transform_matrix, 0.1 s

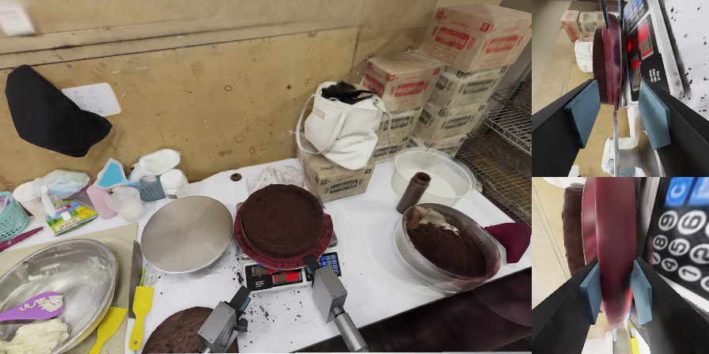R 445 -124 111, 93 35 -8, -7 -4 -100, 25. L 345 69 112, 85 -51 -9, -8 4 -100, 37. Base. Camera 73 3 837, 72 0 -70, 0 -100 -1
right matrix: 0.349 -0.073 0.934 0.445 -0.937 -0.043 0.347 -0.124 0.014 -0.996 -0.083 0.111; gripper: 0.025
left matrix: -0.515 -0.079 0.854 0.345 -0.857 0.043 -0.513 0.069 0.004 -0.996 -0.090 0.112; gripper: 0.037
base: 0.000 0.000 0.000

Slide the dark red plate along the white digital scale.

right matrix: 0.350 -0.073 0.934 0.436 -0.937 -0.042 0.348 -0.127 0.014 -0.996 -0.084 0.111; gripper: 0.017
left matrix: -0.513 -0.079 0.855 0.344 -0.858 0.042 -0.511 0.069 0.005 -0.996 -0.089 0.112; gripper: 0.036
